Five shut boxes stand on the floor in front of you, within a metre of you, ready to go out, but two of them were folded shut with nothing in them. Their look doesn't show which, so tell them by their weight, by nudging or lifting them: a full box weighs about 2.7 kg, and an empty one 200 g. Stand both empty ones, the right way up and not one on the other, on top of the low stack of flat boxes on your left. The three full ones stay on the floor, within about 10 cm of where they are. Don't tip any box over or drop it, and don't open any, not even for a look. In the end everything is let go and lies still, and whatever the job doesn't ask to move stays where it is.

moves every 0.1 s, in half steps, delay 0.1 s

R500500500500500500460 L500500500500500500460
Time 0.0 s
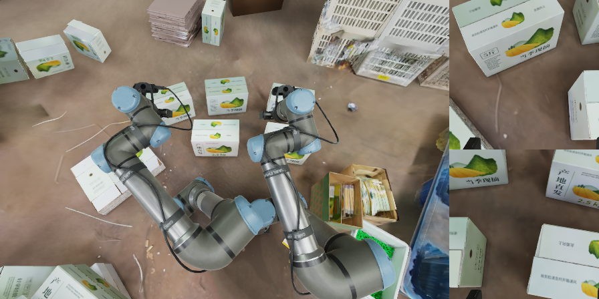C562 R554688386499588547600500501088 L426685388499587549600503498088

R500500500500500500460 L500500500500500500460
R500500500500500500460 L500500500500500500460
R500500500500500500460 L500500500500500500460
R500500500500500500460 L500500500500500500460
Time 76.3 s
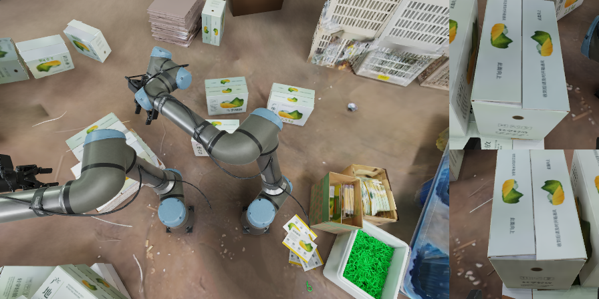C562 R403697390454574451432506573088 L331698322557574537567484428087

hold
hold
hold
hold
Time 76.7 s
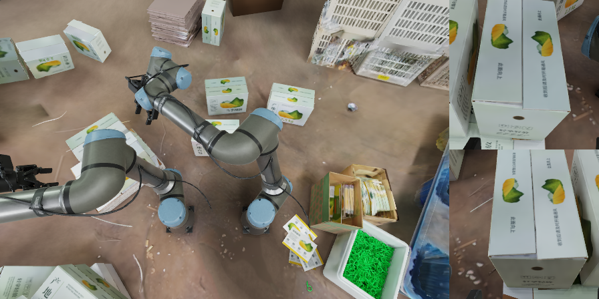C562 R403697390454574451432506573088 L331698322557574537567484428087

hold
hold
hold
hold
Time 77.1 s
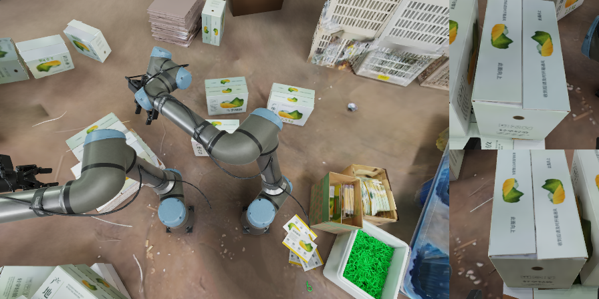C562 R403697390454574451432506573088 L331698322557574537567484428087

hold
hold
hold
hold
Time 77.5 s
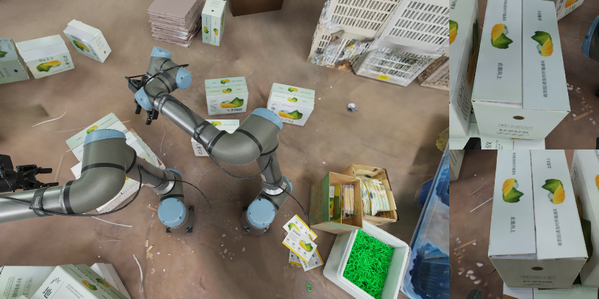C562 R403697390454574451432506573088 L331698322557574537567484428087

done
